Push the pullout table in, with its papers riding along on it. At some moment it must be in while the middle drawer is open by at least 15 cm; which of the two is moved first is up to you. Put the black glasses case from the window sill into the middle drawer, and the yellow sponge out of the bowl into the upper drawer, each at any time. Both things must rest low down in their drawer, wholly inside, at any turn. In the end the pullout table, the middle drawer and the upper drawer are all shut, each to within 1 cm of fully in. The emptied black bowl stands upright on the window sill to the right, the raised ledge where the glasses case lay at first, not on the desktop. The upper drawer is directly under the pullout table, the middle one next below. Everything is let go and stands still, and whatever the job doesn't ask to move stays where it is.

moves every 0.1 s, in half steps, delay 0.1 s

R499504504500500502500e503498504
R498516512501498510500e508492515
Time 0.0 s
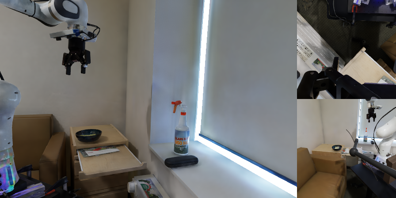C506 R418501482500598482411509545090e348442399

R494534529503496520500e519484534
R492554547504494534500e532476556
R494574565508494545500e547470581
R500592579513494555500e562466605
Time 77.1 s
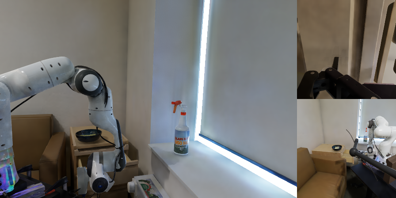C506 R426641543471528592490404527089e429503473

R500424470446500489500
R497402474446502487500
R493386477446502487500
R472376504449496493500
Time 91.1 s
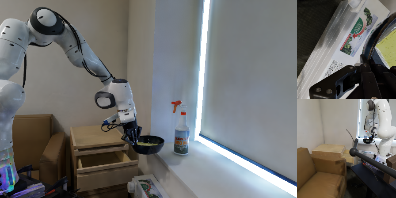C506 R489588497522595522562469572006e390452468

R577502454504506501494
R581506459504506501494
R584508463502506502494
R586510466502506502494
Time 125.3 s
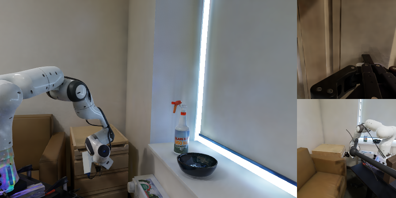C506 R412658594468559574476419554007e400517501

R532468421492498497540
R538450404487498496540
R542434392485498494540
R539404384483496494540
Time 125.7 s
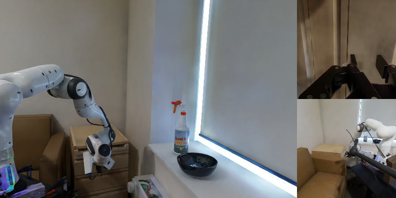C506 R416657589470562572476422557045e401513500

R535380380481496492540
R519396401483496496531
R515388399483498496522
R512384393481498496512
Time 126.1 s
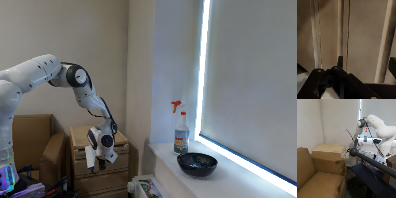C506 R423645580472567569473426561082e401499497

R510390392481496496500
R511396398481498496500
R501424415486498498500
R493450432490498499500
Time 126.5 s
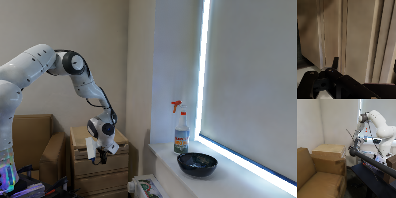C506 R426632572474572564471431566090e399485493

R488474443492496501500
R489488449492496501500
R492492453492496501500
R494490456494498501500
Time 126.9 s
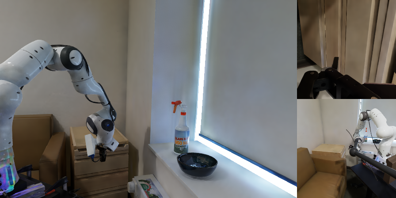C506 R426629569474573563471432567090e398480491

R495488464
R497490474
R496492484
R495496495
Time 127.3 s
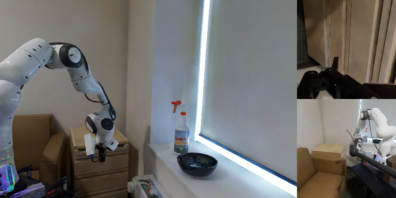C506 R426628565474574561470433568090e398478490

hold
R499504504
R501504504
R501504504
